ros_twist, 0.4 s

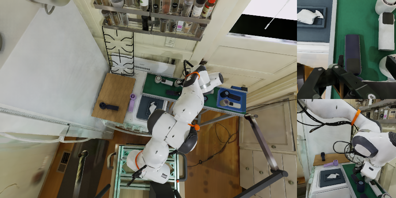R 552 -209 172, 10 58 -81, 99 -15 2, 72. Camera 132 -7 1152, 31 3 -95, 6 -100 -1

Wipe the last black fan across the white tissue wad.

twist: {linear: {x: -0.033, y: 0.142, z: -0.005}, angular: {x: -0.21, y: 0.04, z: 0.01}}
gripper: {position: 0.072}
